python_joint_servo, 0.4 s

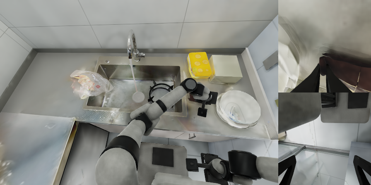R joints -89 65 -125 -147 40 56 -21, 47 -138 281, -36 6 -93, 93 -7 -37, 89. L joints -28 -4 -45 -80 -83 -53 -57, 423 -209 234, 12 -44 -89, 31 87 -39, 9. Camera 120 101 933, 43 14 -89, 10 -99 -10
right.servo_j([-1.556, 1.137, -2.183, -2.571, 0.704, 0.970, -0.365])
right.gripper.move(0.089)
left.servo_j([-0.484, -0.075, -0.793, -1.401, -1.450, -0.933, -0.995])
left.gripper.move(0.009)

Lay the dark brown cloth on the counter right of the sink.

left.servo_j([-0.482, -0.085, -0.796, -1.381, -1.459, -0.941, -0.984])
left.gripper.move(0.000)
